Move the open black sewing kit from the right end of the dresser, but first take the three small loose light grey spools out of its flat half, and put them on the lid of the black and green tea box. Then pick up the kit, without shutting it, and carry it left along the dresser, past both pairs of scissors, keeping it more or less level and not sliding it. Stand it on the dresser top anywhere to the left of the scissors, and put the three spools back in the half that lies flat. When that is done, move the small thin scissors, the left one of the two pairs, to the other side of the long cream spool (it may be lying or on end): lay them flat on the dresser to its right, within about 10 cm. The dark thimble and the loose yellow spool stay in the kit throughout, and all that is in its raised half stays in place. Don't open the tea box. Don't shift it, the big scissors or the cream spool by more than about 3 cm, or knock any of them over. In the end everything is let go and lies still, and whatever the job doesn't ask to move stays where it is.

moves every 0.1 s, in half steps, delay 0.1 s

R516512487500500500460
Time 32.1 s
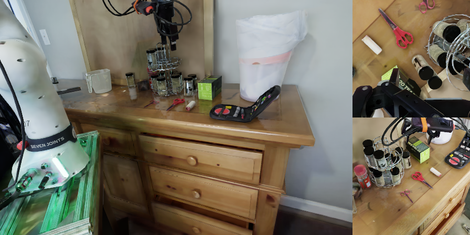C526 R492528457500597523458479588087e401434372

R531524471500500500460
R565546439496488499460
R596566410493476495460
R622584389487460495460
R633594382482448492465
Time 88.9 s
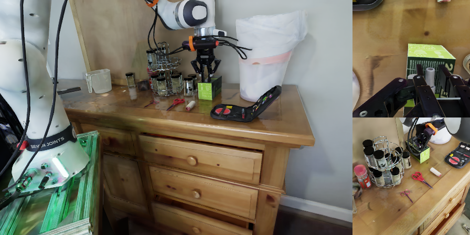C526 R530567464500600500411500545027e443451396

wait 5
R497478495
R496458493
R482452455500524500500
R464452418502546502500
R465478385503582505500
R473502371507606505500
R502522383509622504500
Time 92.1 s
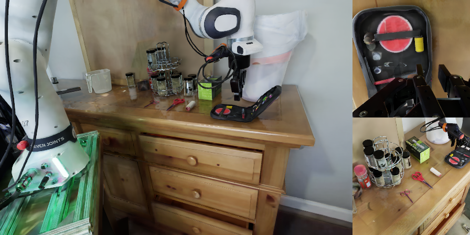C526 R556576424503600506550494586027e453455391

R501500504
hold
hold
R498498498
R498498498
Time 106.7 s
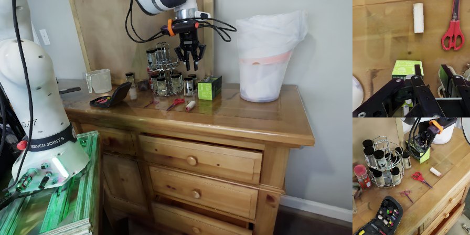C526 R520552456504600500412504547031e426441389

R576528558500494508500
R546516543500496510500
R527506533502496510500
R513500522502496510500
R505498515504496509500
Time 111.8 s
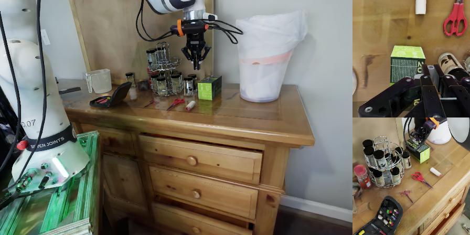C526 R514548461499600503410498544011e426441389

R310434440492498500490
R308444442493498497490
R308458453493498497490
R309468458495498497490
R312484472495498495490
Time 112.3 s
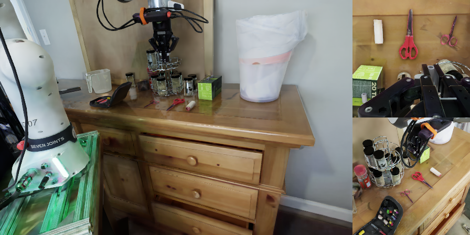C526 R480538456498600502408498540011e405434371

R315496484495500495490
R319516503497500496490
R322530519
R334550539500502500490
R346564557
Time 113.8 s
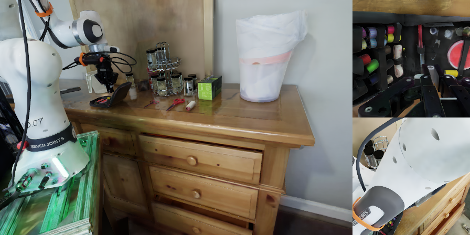C526 R410575478500600500407500536011e402435385

R489526535
R492518530
R495510526
R495506524
R496504521
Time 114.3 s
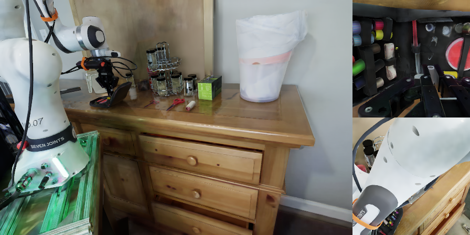C526 R409578480499600500407499537011e405437391

R496504521
R496504521
R496504519
R497504513
R500504508
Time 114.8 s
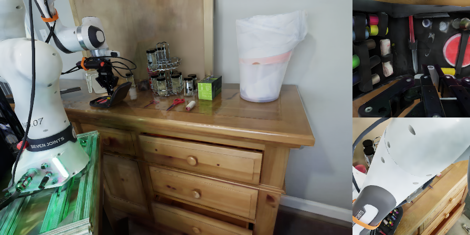C526 R408578483500600500407500538011e405437392

R504502501
R504500499
R504498497
R501496496
R499496496
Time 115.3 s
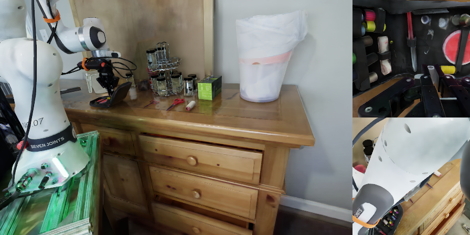C526 R409578483500600500407500538011e406438393

R499496496
R501496496
R501496496
R501496496
R501496496
R501496496
R501496496
R501496496
R501498496
R501498496
R501500494
R501500494
R501502494
hold
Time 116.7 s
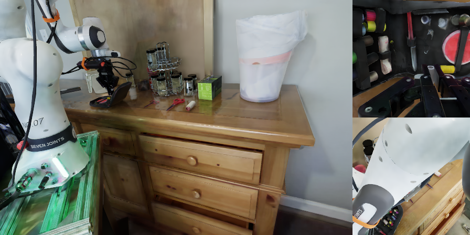C526 R409578483500600500407500538011e406437393

hold
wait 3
R496514503
R492528502
R492542502
R491552506
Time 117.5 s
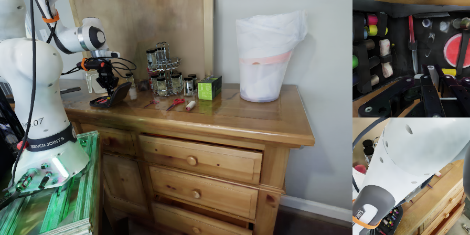C526 R409579481500600498407501537011e406438393

R490550512
R491544516
R494534518
R494524518
R494518520
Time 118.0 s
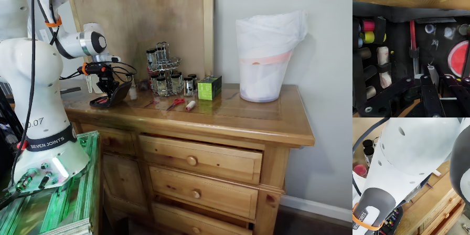C526 R408584480500600498407501537011e408439396

R494516520
R494514520
R494514520
R493514516504502501514
R495512513502502500509
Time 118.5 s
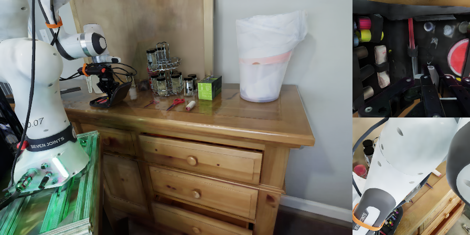C526 R408585482500600499407500537012e408439397

R496506509500500500508
R499502506
R503502504
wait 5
R502478500
R502454500
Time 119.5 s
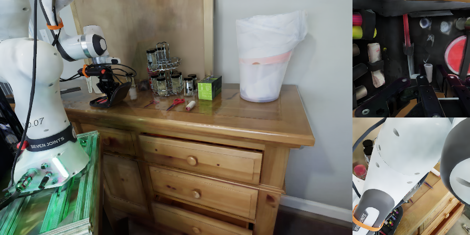C526 R407586483500600500407500538020e408439397

R517406484498500500512
R529362465498500500512
R558330437498498500508
R580316414
R604326394
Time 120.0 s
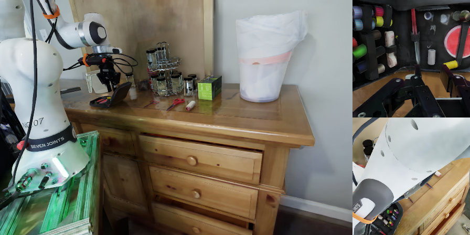C526 R414568482500600499408500539032e403436386

R616346382
R625374376500500500500
R627394377500502502500
R633412386
R639424395501500504500
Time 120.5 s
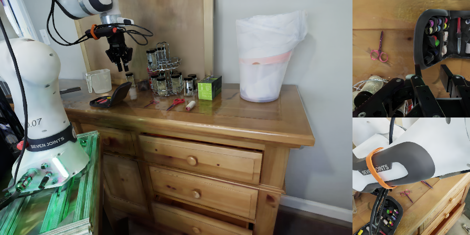C526 R441544466501600500409501541031e395434366

R650440407500500502500
R659450422498500502500
R665464441496500503500
R671478456496500503500
R674498482495500503500
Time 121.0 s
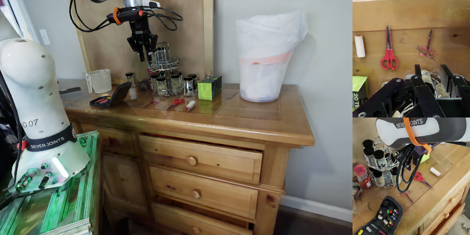C526 R473535452502600502411501545031e399435365

R678516499495500505500
R679534524495498505500
R680546542497498505500
R677560563
R672570580499498504500
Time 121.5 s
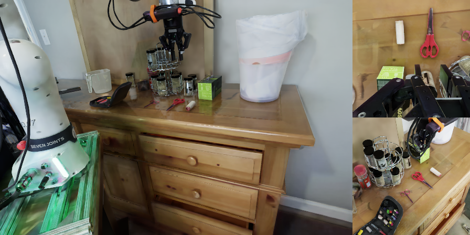C526 R506540453502600500412501548031e417437380

R654576592
R638576600501496504500
R603564591503494504500
R576548580505494505500
R547528560507496505500
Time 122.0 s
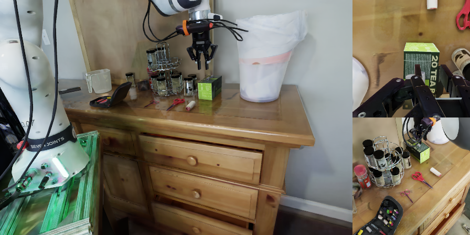C526 R530555466502600496412504548031e437448398

R528512547508496507500
R511500534508496507500
R501494526508496507500
R494490520508496509500
R489488515508496509500
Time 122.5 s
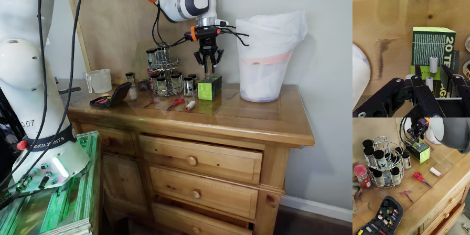C526 R536559470504600496412505548031e443454403

R486488513508496509500
R484488512508496509500
R484488512508496509500
R484488512508496509500
R485488507506498507500
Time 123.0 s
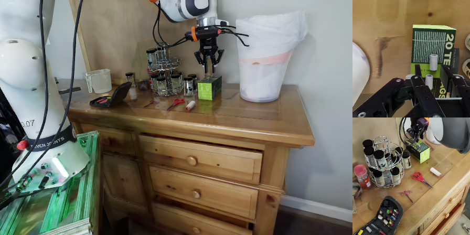C526 R536559471502600498412503547031e443454404

R486490503503498505500
R490492500
R491494498
R493494497
R495496497
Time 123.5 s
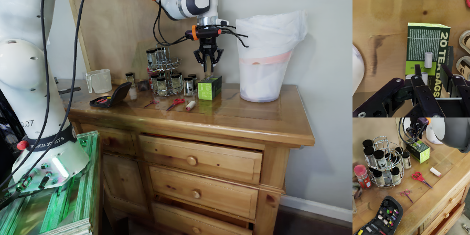C526 R535558472500600500411500546031e444454403

R495496497
R497498496
R497500496
R497502496
R497502496
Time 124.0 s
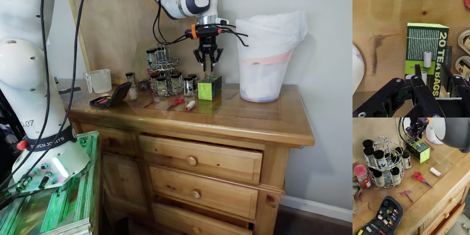C526 R534558472500600500411500546031e443454403

R497502496
R497502496
hold
hold
hold
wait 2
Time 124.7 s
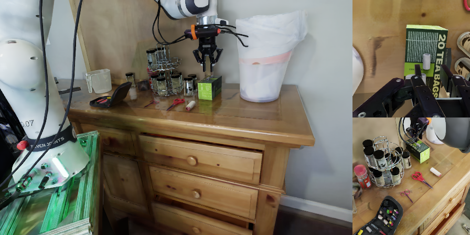C526 R534558472499600499411500546031e443453403

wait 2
R500518498500496500500
R496536493500492500500
R497550495502492500500
R502558498502494498500
R506550501
R509540504
R512526508
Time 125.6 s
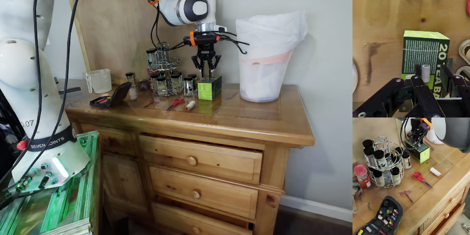C526 R531565470499600499411500545031e443454403

R514518509
R514512509
R514512509
R514512509
R514512509
R512512508502498500469
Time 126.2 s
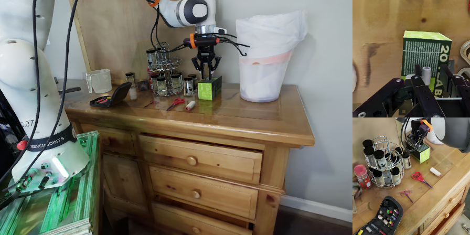C526 R532566470500600499410500544031e444454403

R511510506500498500469
R509504506500500500473
R508500507500500500483
R505500505500500500489
R502500502500500500489
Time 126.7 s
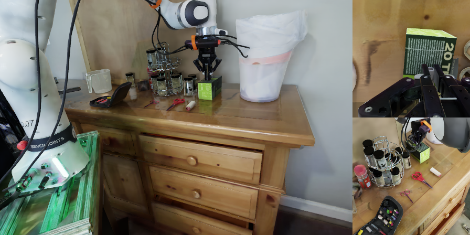C526 R533567471500600500410500544011e445455404

R500498500500500500489
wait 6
R495476497
R495454497
R468416486
R441382472
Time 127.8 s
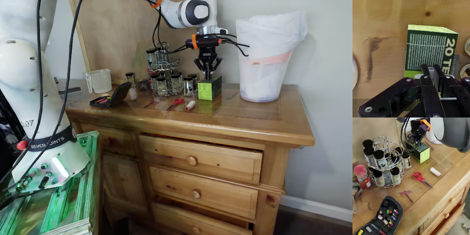C526 R534564472501600501410500544011e443453402

R400366452498498502490
R366362434
R336380420496498501490
R318398412496498501490
R305422408496498499490
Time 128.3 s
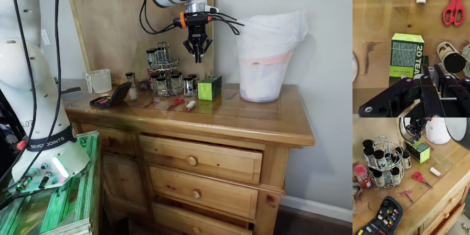C526 R517542466499600502409499541011e429443391

R301438407496498499490
R297454408496498499490
R296466412497498496490
R295482419
R293494427499500496490
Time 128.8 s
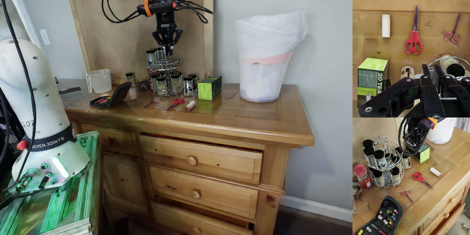C526 R485532456499600500407499537011e405435373

R293512441500500498490
R294526453
R300544473502500500490
R307558487
R322574509
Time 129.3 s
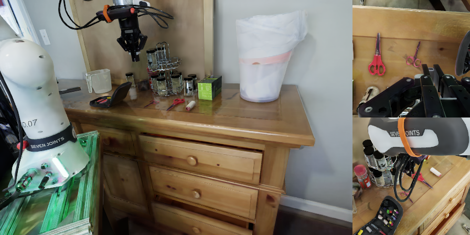C526 R449536452499600497406500533011e388436358

R336586528506504499490
R353598547506504499490
R364606561506506501490
R377614575504506501490
R385622586503508504490
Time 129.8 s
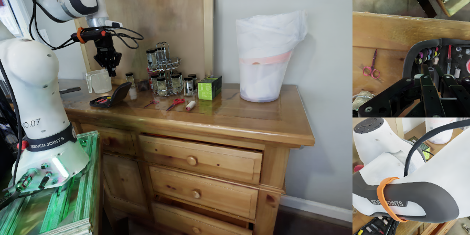C526 R421552461502600499405503532011e387436359

R402622586501508506490
R415618583501508506490
R441596570499506506490
R463578555499506504490
R484556538499506504490
